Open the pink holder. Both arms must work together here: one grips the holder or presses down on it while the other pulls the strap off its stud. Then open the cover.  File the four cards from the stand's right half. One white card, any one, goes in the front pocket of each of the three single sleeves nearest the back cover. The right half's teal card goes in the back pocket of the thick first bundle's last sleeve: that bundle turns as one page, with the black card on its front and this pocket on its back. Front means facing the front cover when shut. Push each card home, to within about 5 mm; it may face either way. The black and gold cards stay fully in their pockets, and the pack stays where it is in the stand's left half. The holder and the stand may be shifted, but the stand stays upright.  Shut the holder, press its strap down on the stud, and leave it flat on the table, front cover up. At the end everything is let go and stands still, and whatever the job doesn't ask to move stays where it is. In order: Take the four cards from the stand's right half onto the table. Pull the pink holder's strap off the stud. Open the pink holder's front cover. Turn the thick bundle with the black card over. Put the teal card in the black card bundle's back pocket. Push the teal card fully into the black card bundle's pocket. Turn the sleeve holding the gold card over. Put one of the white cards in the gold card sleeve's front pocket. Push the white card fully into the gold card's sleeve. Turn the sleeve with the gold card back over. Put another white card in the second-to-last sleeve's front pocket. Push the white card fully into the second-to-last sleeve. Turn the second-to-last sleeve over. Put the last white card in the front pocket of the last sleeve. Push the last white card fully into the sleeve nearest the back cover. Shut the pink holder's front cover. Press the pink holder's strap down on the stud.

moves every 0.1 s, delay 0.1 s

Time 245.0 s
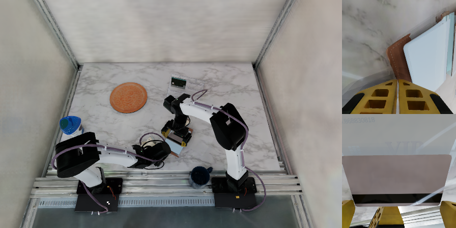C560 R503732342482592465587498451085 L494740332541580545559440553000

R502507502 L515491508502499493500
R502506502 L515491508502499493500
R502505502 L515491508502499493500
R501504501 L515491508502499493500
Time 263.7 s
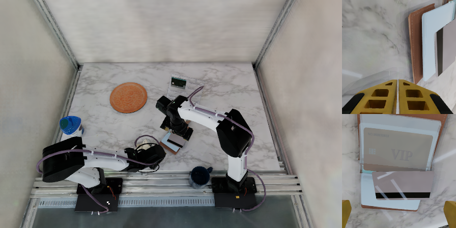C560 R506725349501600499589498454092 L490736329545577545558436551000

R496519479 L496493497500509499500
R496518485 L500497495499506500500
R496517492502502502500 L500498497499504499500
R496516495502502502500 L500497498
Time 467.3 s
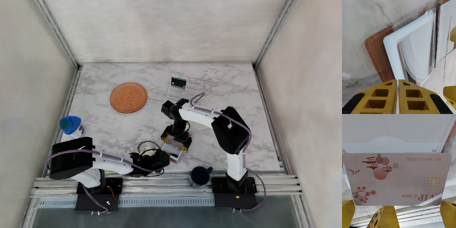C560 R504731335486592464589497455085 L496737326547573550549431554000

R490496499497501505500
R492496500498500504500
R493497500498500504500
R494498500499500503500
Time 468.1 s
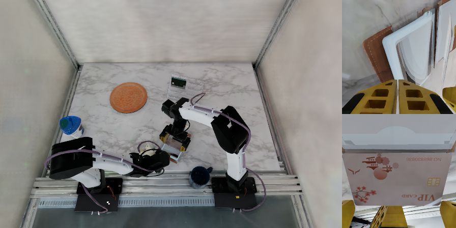C560 R501730335480590461589500454085 L496737326547573551549431553000

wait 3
L500503498
L499505496
L499506496
L500506498
L502504499
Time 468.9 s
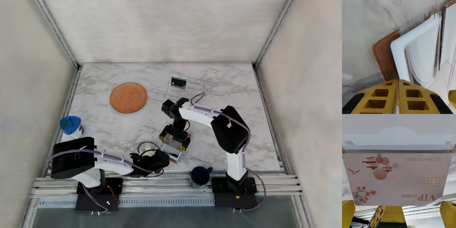C560 R501730335480590461589500454085 L495739326546573550550432554000

L503504499
L502504498
L500505498
L499504498
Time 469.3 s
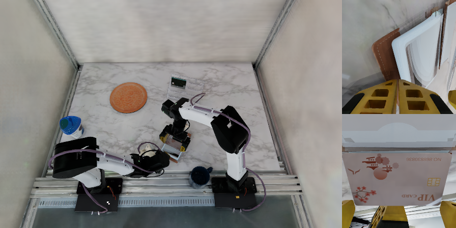C560 R501730335480590461589500454085 L496739326547572551549431553000

L498504498
L498504498
L498504498
L498504498
L498504499
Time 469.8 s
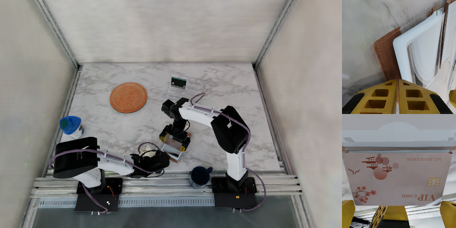C560 R501730335480590461589500454085 L496740326547572551549431553000

L498503499
L498503499
R501502501 L498503499
R502505501 L498503499
R503507501500499500500 L498503499
R503509500 L498503499
R504509500 L498503499
R505508499 L498502499
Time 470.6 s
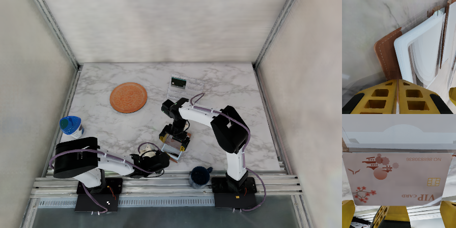C560 R501731336480590462589501455085 L496740326547572551549430553000

R506506498 L498502499
R506506498 L498503499
R506506498 L498503499
R506506497 L498503499
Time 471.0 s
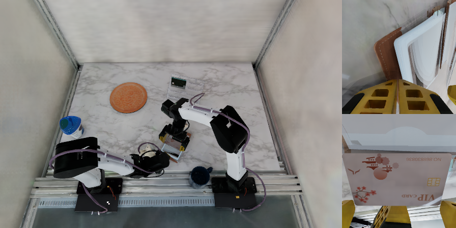C560 R501731336479590462590502456085 L496740326547572551549430553000

R505505498 L498503499
R503503499 L498503499
L498502499
L498503499
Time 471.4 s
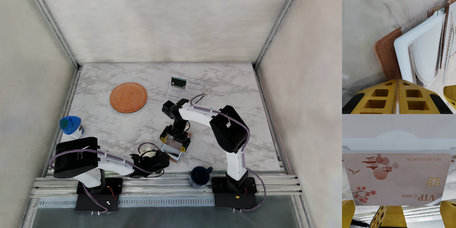C560 R502733335480590461589500455085 L496740326547572551549430553000

L498503499
R501501500 L498503499
R501502499 L498503499
R501503499 L498503499
R501503500500499499500 L498502499
L498502499
L498502499
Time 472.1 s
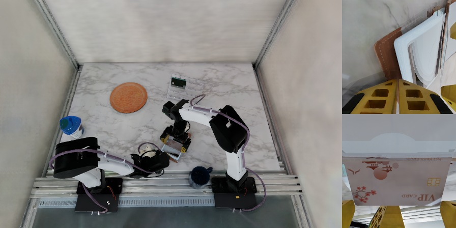C560 R502734335481590461589499455085 L496740326547572551549430553000

L498503499
L498503499
L498502499
L498503499
L498502499
L498502499
L498502499
R499500502 L498502499
R499500503 L498503499
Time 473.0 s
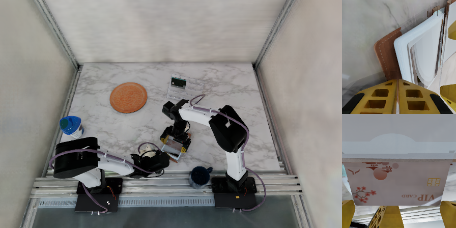C560 R502734335481590460590499456085 L496740326547572551549430553000

R499500504 L498503499
R499500505 L498502499
R499500506 L498503499
R500500506 L498503499
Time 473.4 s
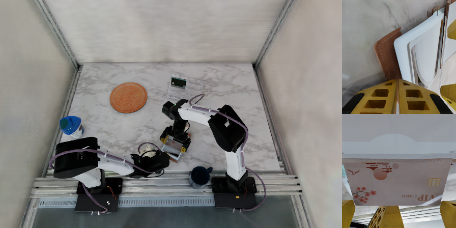C560 R502734335482590459590498456085 L496740326547572551549430553000

R500500507 L498502499
R500500508 L498502499
R500500507 L498503499
R500500507 L498502499
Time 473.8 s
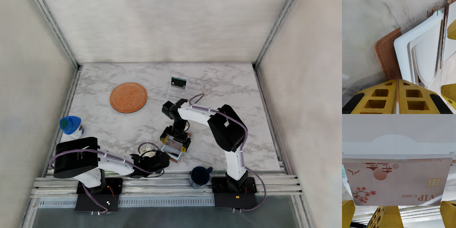C560 R503734335483589459590498457085 L496740326547572551549430553000

R500500507 L498502499
R500500507 L498502499
R500500507 L498502499
R500500507 L498503498
R500501506 L498503498
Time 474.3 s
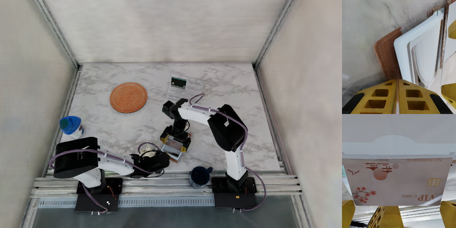C560 R503734335482589458590498457085 L496740326547572551549430553000

R500501506 L498503499
R500501505 L498502499
R500501505 L498502499
R500501505 L498502498
R500501505 L498502499
R500501505 L498502499
R500501505 L498502499
R500501504 L498502499
R500501504 L499502499
R500501504 L499502499
R500501504 L499502499
R500501504 L499502499
R500502503503501499500
R500502503504501499500 L499501499
R500503503505501498500
R500504502505501497500
R500504503506501497500 L499501499
R500504503508500496500 L499501499
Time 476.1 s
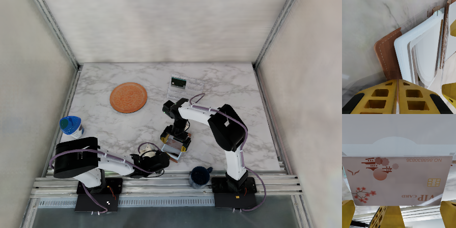C560 R502734336481589459590498456085 L496740326547572551548430553000

R501504503508500496500 L499501499
R500502498507500497500 L499501499
R499500492504499498500 L499502499
R499499490504499498500 L499502499
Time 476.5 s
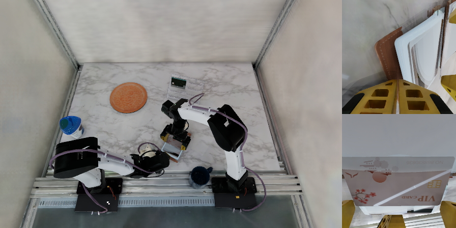C560 R503736339485593466589498454085 L496740326547572551548430553000

R499497489503498499500 L499501499
R499497489504498499500 L499502499
R500496489503499500500 L499501499
R500496490 L499501499
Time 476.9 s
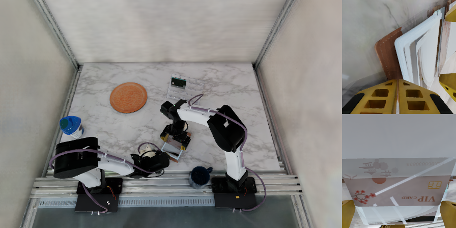C560 R503736339487594469589498454085 L496740326547572551548430553000

R499496488
R499495487 L499501499
R498495488
R498495488498498501500
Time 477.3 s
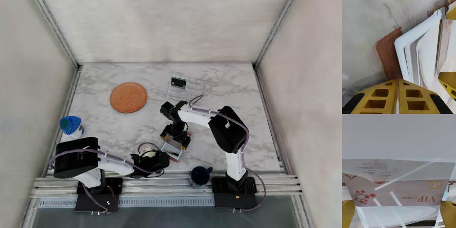C560 R503737340487596474589499453085 L496740326547572551548430553000

R498495489496498501500
R499496490496499501500
R499496491496499501500
R499496492496499501500
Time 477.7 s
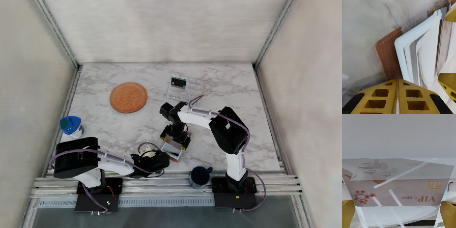C560 R503737339488596475589499454085 L496740326547572551548430553000

R500496493496499501500
R501497495497500501500
R502497497
R502498499
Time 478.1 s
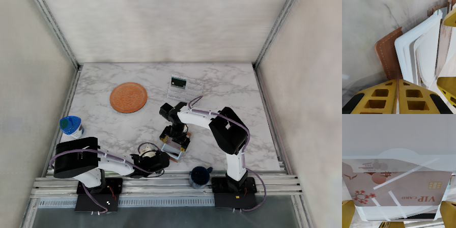C560 R502736338486595472589500455085 L496740326547572551548430553000

R503500500
R503501500
R503501501
R502501501
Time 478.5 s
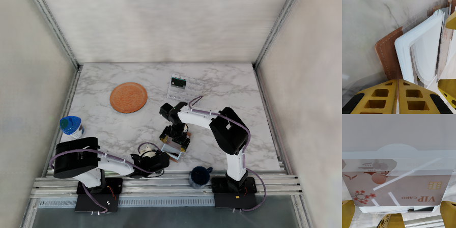C560 R502735337486595471589500455085 L496740326547572551548430553000

R502501501
R502501501
R502501501
hold
R502501503
R503502505
R504502507
R505502509
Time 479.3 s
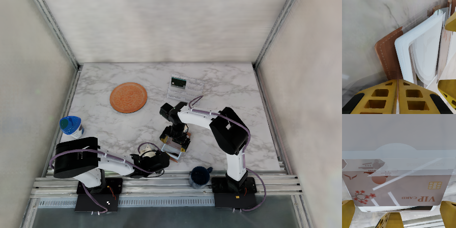C560 R502735337486595471590499456085 L496740326547572551548430553000

R506503511
R505503512
R504503511
R504504513
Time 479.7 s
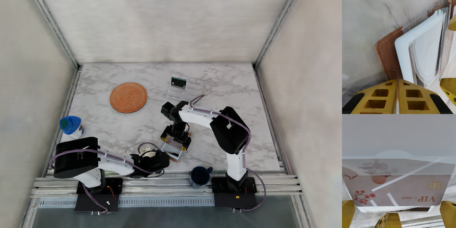C560 R504735338485594470590500456085 L496740326547572551548430553000

R505504514
R505504514
R504505512
R503505512
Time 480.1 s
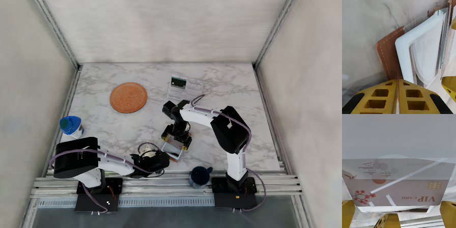C560 R504735339484594470590501456085 L496740326547572551548430553000

R502505511
R502505511501501497500
R502505511
R502505510
